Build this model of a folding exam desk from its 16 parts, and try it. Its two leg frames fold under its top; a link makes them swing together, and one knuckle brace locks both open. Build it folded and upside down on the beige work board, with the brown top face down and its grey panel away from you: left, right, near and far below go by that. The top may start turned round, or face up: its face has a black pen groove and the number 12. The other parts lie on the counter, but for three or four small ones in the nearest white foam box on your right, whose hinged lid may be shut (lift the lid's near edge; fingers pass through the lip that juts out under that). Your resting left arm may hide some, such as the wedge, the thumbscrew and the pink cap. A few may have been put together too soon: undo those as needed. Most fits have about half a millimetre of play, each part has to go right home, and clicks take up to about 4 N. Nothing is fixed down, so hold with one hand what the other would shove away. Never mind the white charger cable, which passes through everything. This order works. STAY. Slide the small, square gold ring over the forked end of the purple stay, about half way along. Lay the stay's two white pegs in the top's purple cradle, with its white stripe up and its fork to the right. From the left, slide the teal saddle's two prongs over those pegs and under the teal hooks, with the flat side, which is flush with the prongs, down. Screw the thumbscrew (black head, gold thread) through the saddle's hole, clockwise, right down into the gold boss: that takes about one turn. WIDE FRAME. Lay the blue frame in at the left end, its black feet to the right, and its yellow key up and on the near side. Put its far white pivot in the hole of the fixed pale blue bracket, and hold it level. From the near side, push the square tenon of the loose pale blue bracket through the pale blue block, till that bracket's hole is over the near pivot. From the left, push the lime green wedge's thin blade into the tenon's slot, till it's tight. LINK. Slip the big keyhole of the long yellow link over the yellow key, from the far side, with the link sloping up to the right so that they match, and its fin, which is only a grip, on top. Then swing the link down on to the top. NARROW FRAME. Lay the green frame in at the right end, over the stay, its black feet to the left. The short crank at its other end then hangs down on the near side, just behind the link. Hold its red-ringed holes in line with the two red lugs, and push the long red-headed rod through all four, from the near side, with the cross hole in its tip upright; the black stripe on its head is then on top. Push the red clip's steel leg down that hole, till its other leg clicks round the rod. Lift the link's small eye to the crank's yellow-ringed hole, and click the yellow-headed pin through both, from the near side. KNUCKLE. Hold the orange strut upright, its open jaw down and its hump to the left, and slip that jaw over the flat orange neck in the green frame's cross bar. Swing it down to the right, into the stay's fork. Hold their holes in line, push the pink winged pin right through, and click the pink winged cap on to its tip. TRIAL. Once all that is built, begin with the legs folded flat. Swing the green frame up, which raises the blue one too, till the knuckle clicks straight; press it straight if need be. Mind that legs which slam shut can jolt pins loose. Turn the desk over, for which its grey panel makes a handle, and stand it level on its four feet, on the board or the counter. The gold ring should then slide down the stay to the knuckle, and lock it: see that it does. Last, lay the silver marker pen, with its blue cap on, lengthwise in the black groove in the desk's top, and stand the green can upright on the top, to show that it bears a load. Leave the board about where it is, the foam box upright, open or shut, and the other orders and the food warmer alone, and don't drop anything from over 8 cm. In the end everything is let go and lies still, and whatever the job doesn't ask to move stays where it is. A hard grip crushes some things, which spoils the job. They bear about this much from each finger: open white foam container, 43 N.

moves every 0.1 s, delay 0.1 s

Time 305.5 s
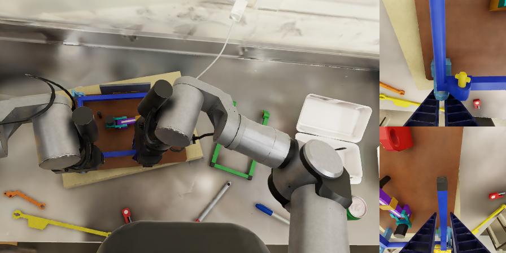C570 R491700298474597497513500401026e573634275 L459706287500600498599500512010e401620266

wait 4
R504487501
R507473501
R513474514
R517483524
R519488528
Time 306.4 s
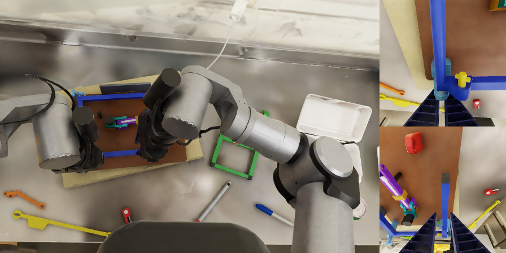C570 R495691302474596496514500401026e575631276 L459706287500600498599500512010e401620266

R518491528
R519493530
R520495530
R520500530
R520504530
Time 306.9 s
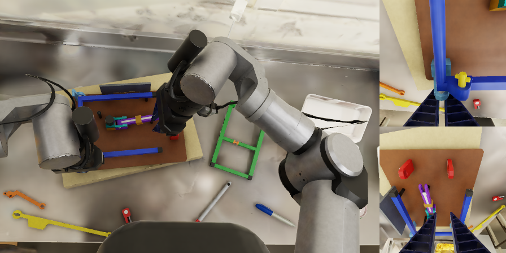C570 R505688317474596497514501401026e575627277 L459706287500600498599500512010e401620266

R519506528
R511503517
R509503513
R508504513
R509505513
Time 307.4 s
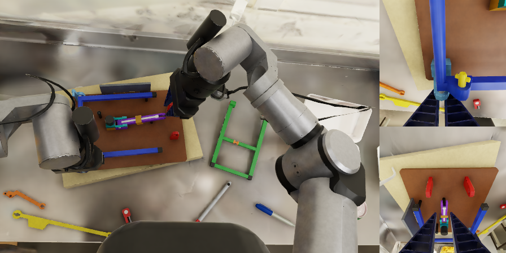C570 R512690326474597497514500401026e573625278 L459706287500600498599500512010e401620266

R507503510
R505502509
R504502507
R504502506
R504502506
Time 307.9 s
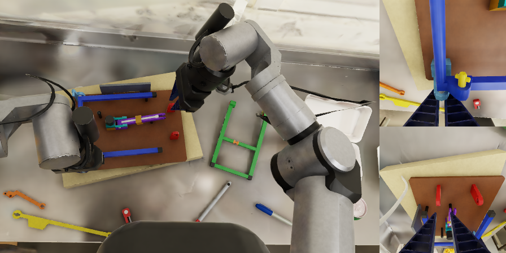C570 R515692330474597497513500401026e571625279 L459706287500600498599500512010e401620266

R503502506
R503501505
R502500503
hold
hold
